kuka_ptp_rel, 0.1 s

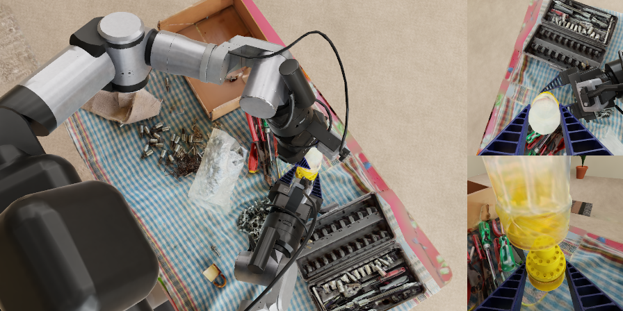R joints -22 -25 41 -80 1 10 -60, 482 -30 56, 76 52 -38, 56 -83 0, 52. L joints -68 35 -48 -76 76 64 115, 482 -25 194, 18 -54 -82, -95 -31 0, 42. Camera 221 -117 1274, 11 17 -98, 85 -53 0

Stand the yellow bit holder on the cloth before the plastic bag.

R: GRIP(11.8)
L: PTP_REL {A1 1.42, A2 2.16, A3 0.61, A4 -2.15, A5 0.14, A6 -0.10, A7 -0.52}
L: GRIP(0.0)
